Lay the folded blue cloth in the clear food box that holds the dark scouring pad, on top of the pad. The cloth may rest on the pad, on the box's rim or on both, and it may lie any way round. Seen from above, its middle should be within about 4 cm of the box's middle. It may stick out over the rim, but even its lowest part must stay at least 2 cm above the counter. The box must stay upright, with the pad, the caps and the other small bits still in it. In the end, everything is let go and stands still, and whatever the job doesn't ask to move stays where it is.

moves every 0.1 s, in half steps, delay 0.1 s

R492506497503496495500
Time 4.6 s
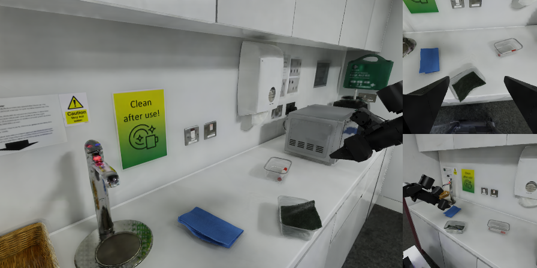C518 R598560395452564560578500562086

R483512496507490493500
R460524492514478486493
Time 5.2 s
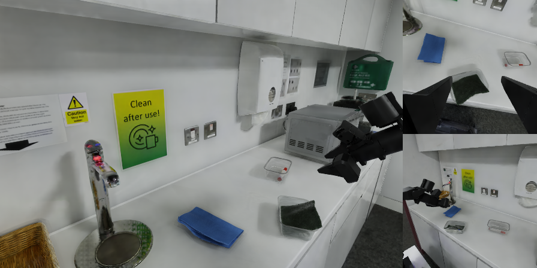C518 R585569391448563558558476578071

R408562479533448463500
R408566481533448463488
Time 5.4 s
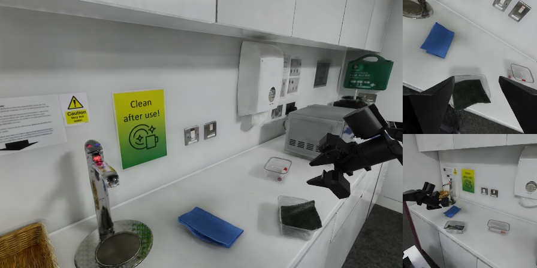C518 R575576389446564555538461584064

R406568481533450465500
R407572483533450465488
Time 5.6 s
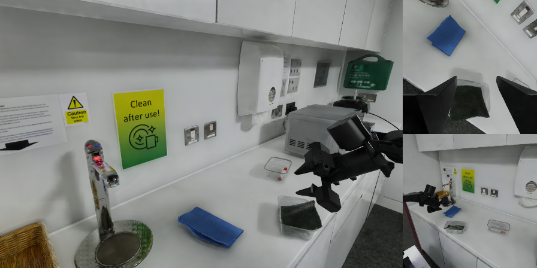C518 R566583387444565552517448584057

R405574483533450463500
R405578485533450463488
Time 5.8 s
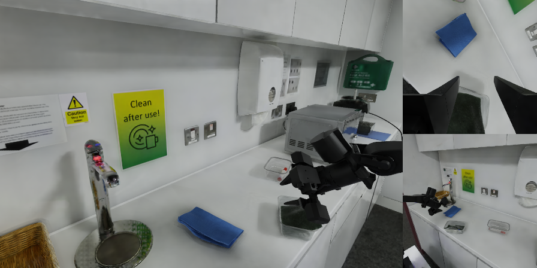C518 R557590385443566549495438578049

R403580486533450465500
R408584489532452467490
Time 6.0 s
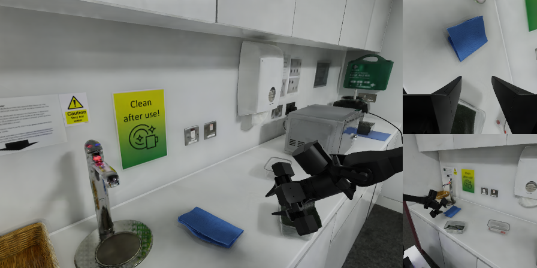C518 R547599384444569546473432568042

R414586492528458472500
R435578497519470479495
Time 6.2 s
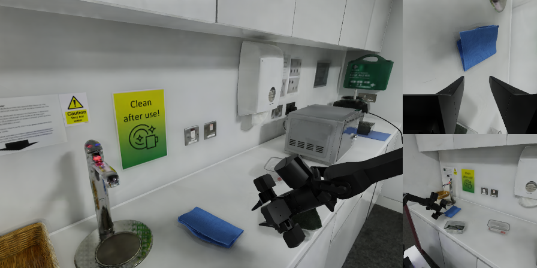C518 R538608382444570543454430555037

R452566503512480486500
R473546506507490493500
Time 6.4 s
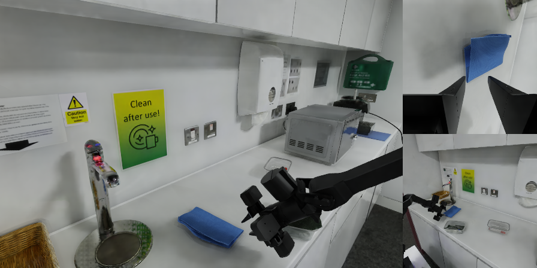C518 R532616382445572542445430546035

R483528507
R494512503
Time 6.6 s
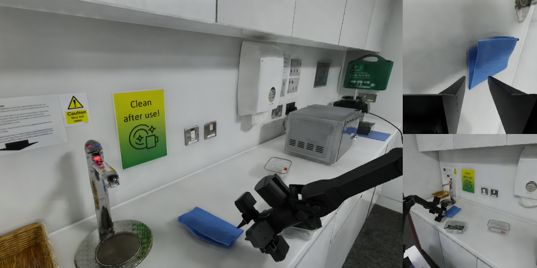C518 R530621383445572542442431543035

hold
hold
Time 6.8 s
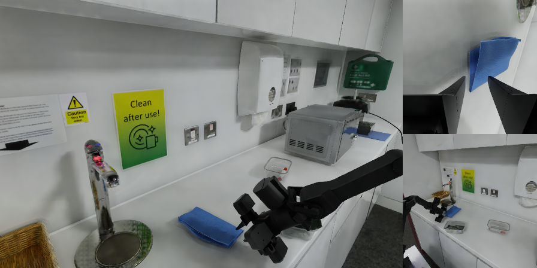C518 R530622383445572542442431543035

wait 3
R496508501
R496518503
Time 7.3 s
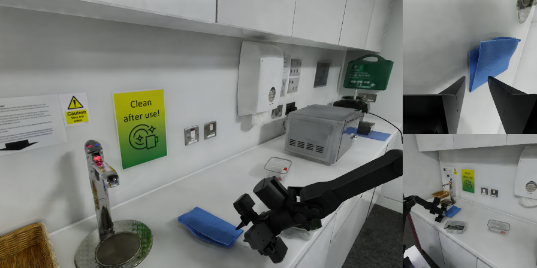C518 R530622383445572542442431542035

R485518508
R480518515
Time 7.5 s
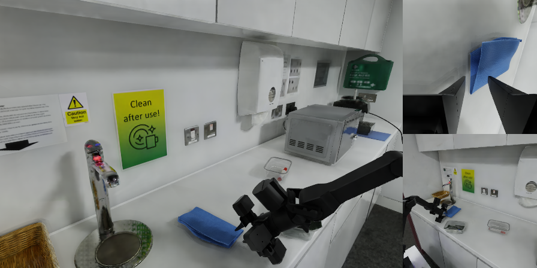C518 R529623383445572542442430542035

R472510518
R471504522
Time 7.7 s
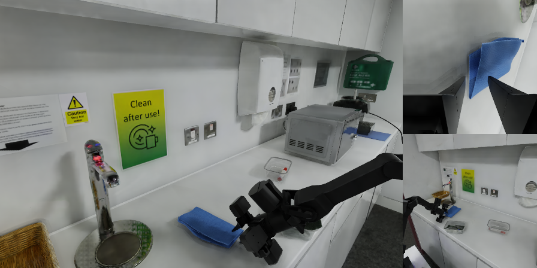C518 R526625385445572542442430543035

R475502520
R478500517
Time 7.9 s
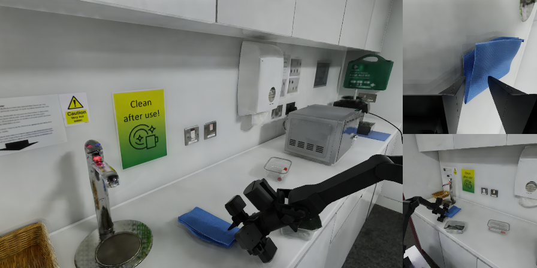C518 R524625387445572542442430543035

R489500508500498500465
R496496503500498500465
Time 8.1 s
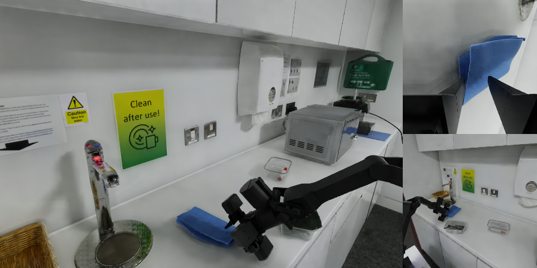C518 R522625388445572542442430543027

R500480500514496510481
R500464502527492518488
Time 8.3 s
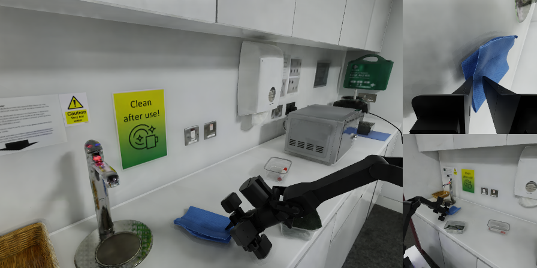C518 R521624388443570543443429541011

R502444502549482519490
R500420500565476519492
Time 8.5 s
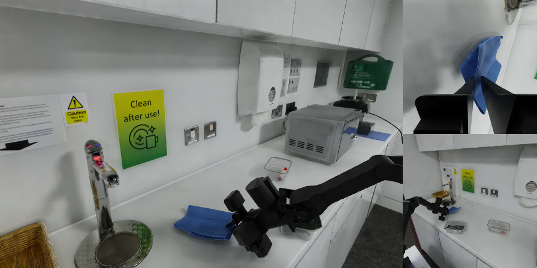C518 R521620389436561548447421530007

R500406500577474513494
R500400500580478509500
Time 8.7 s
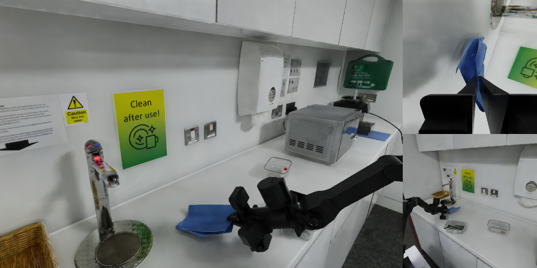C518 R520611389428544554451413505003

R500408502562486507500
R500418500543494506500
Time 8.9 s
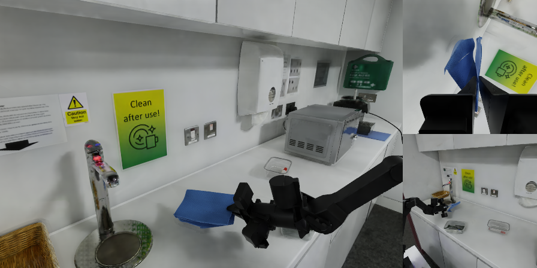C518 R520601389423527557454414478003

R500454498519498503497
R500488500506500501497
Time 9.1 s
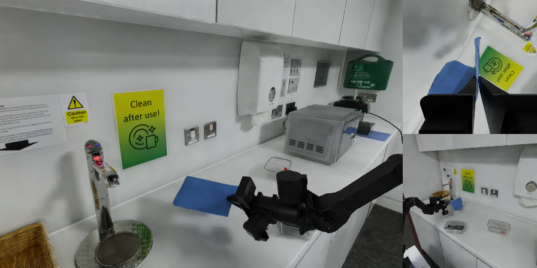C518 R520594389421518558456416467003

hold
hold
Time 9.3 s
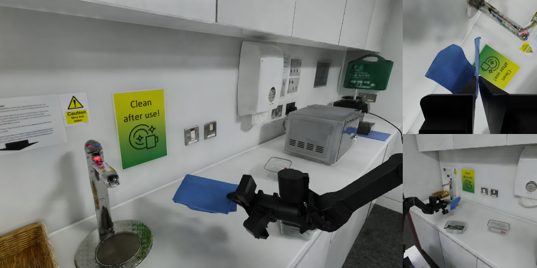C518 R520593389421517559457417466003

hold
hold
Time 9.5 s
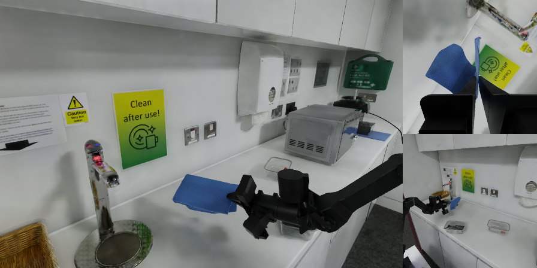C518 R520593389421517559457417466003

hold
hold
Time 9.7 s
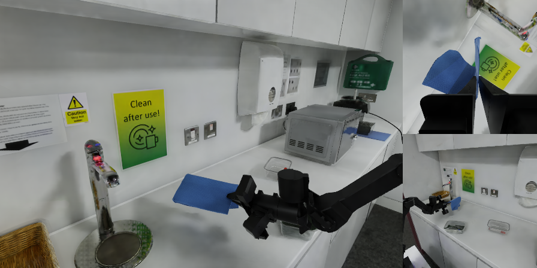C518 R520593389421517559457417466003

hold
hold
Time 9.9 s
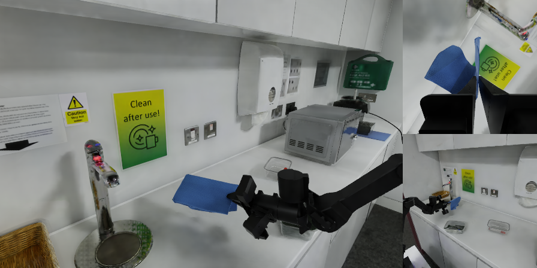C518 R520593389421517559457417466003

hold
hold
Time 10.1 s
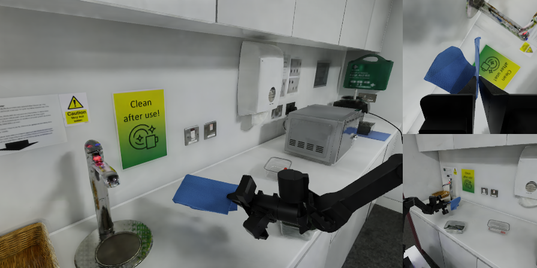C518 R520593389421517559457417466003

hold
hold
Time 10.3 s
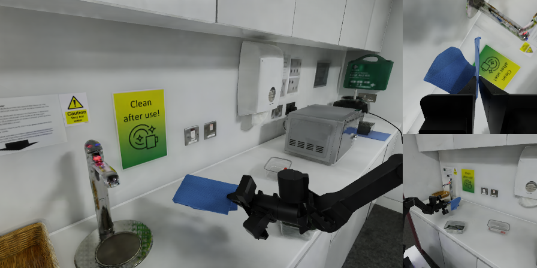C518 R520593389421517559457417466003

R506488499
R512476496
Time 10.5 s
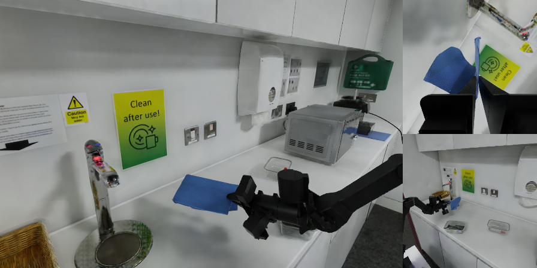C518 R520593389421517559456417466003

R529452492
R547434487
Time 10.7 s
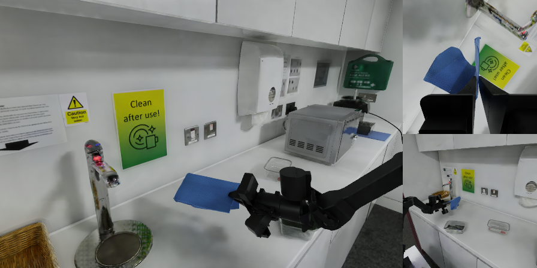C518 R521590389421517559456417466003

R578432479500502500497
R599436472500504500497
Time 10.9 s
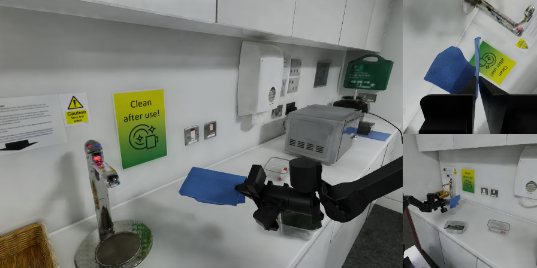C518 R527583387421517559456417466003

R615458469500506500498
R621470469500508500497
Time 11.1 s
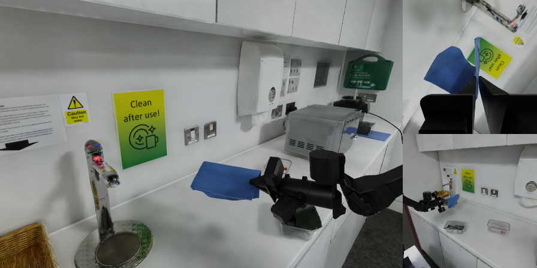C518 R537577384422517560456417466003

R627490468500508500497
R627496468500508500497
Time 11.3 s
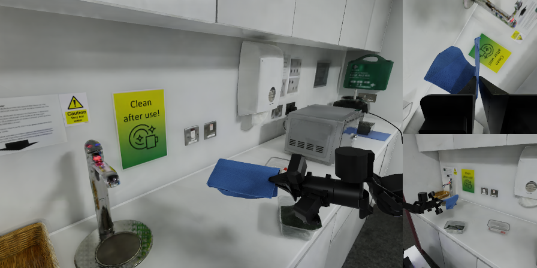C518 R550574381423517562455417468003

R626512476496508503497
R627518484494508503498
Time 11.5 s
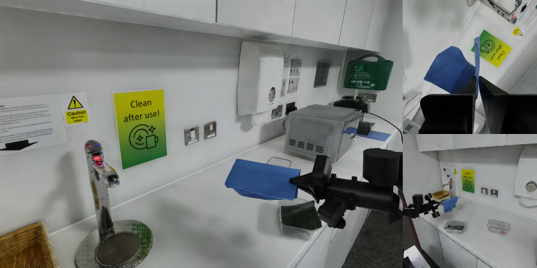C518 R563574378425517564454416469003

R616542506489508508498
R602562524483506510498
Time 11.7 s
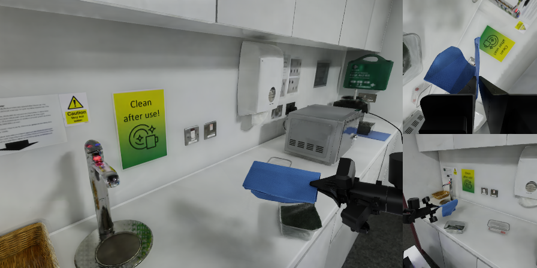C518 R576576377427518566455415473003

R579576545476506516498
R563580556473506520498
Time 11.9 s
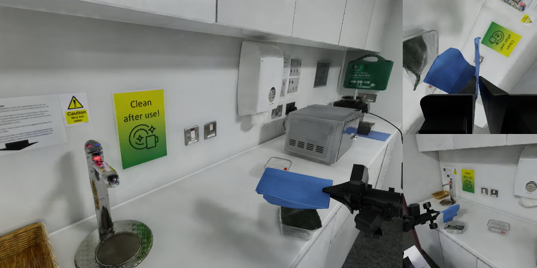C518 R585583381428520567458412481003

R550572553473506524498
R543566546473506522498
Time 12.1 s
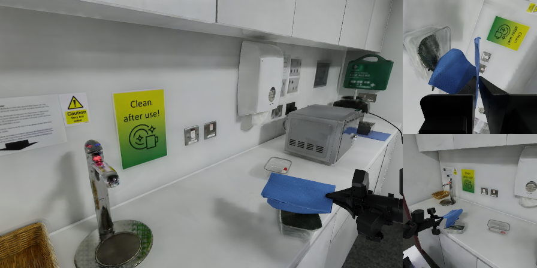C518 R591591386429521567464407491003

R533552536477504520498
R526540529482504517498
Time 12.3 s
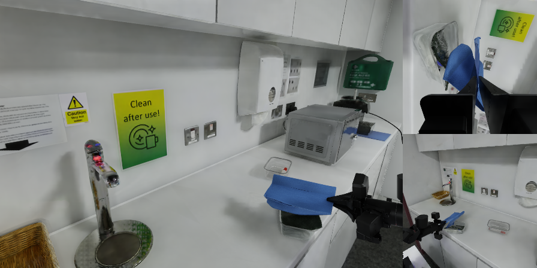C518 R596597391429521567472404500003

R517524518488504512498
R510516513493502507498
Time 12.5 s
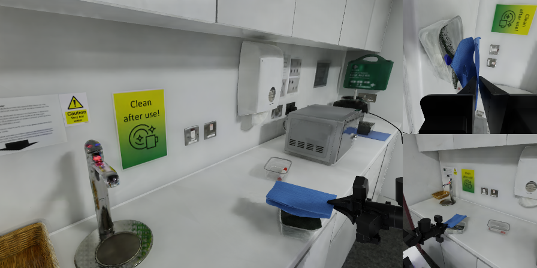C518 R598601393428521567477403506003

R505508505
hold
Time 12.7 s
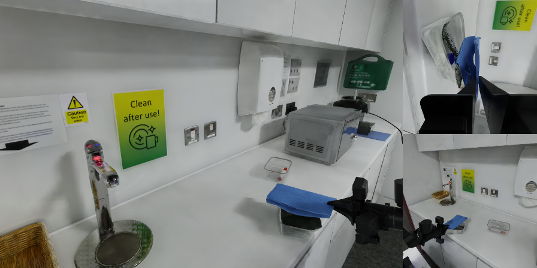C518 R599602395429521567479403509003

hold
hold
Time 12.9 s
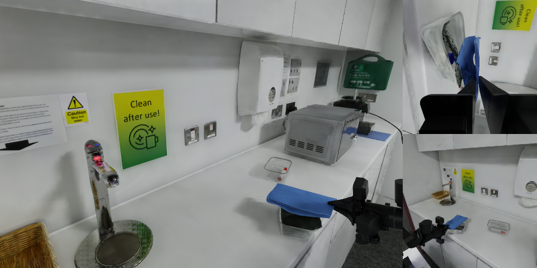C518 R599603395429521567479403509003

hold
R498496500500500502515
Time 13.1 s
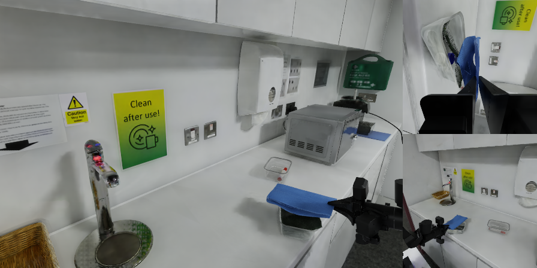C518 R599603395429522567479403509003

R498494500500500500515
R507494493498500500514
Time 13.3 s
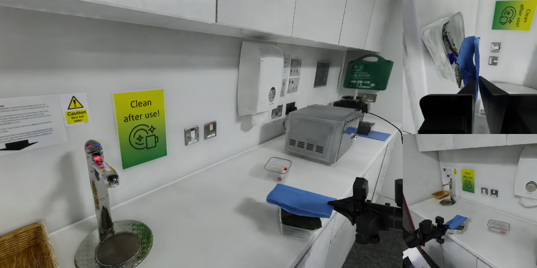C518 R599602394429521567480403509012

R514494488496500503500
R531484473490502503500
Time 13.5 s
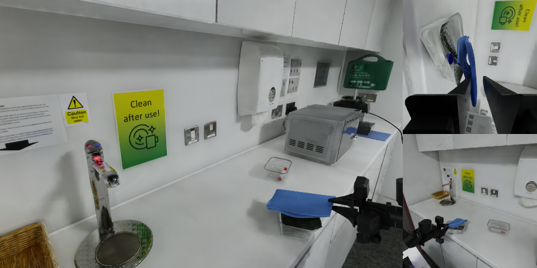C518 R600602394429521567480403510018

R541468462486504502500
R541456460484504498500
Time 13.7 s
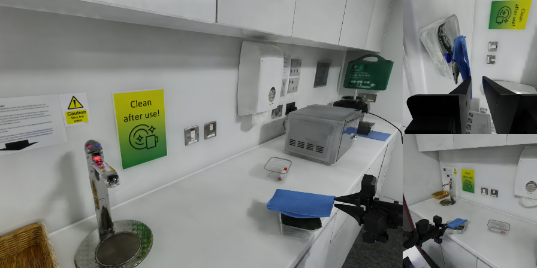C518 R603598391429522567481402512017

R535450465485504496500
R523454478493502497500
